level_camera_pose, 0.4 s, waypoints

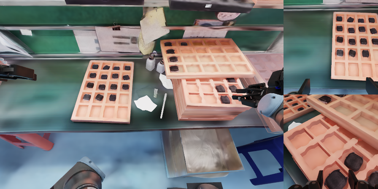R 455 533 353, -54 70 48, 67 0 74, 45. L -379 347 284, -1 87 49, 100 0 3, 88. Camera 774, 1 84 55, 100 -2 0
R614633338446570548567500574045 L405587321499587549600500503088

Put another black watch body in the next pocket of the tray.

R610649343446570548567500575045
